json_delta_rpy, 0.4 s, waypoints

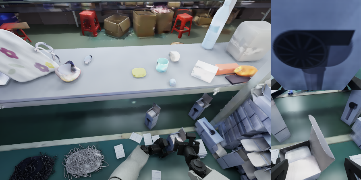R 450 -237 213, 84 -7 -53, -8 -100 0, 86. L 467 -194 46, 25 -92 -31, -96 -27 0, 67. Base. Camera 159 59 990, 66 -2 -75, 0 -100 2

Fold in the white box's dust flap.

{"right": {"position": {"x": 24.0, "y": 10.0, "z": 10.4}, "rotation": {"roll": 0.5, "pitch": -0.2, "yaw": 0.0}, "grip": 0.97}, "left": {"position": {"x": -1.3, "y": -0.4, "z": -1.9}, "rotation": {"roll": 0.6, "pitch": 0.3, "yaw": 0.0}, "grip": 0.72}, "base": {"forward": -0.1, "left": 0.0, "turn_left": 0.0}}
